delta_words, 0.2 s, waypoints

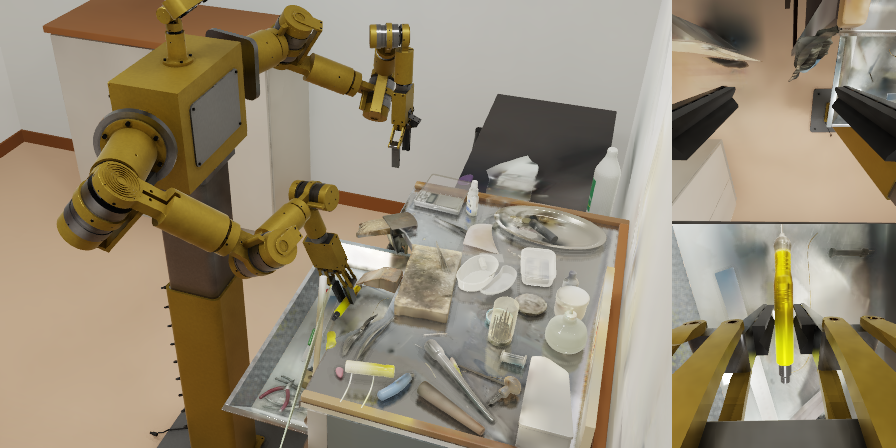R 27 1351 1632, 30 95 12, 87 -22 -45, 21. L 188 1151 2012, 2 100 -1, -35 -1 -94, 91. Camera 1190, 0 56 83, 100 0 0

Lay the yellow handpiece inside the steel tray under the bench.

R right 5 down 29 away 5 tipleft 1 close 21 L right 0
